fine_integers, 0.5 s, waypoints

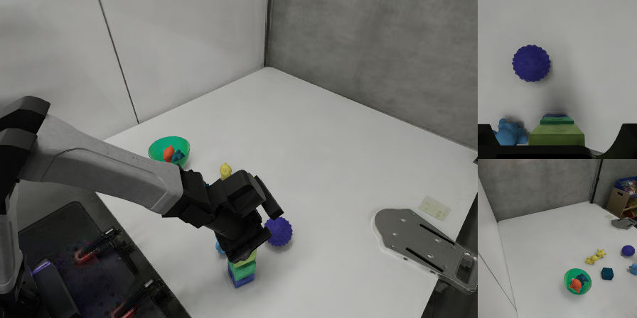R 387 -206 155, 48 -19 -86, -36 -93 0, 44. Camera 172 -414 721, 52 51 -69, 70 -71 0
38743,-20612,15522,28849,-5335,8035,4428

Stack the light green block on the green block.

39135,-20678,13586,28822,-5437,8002,0
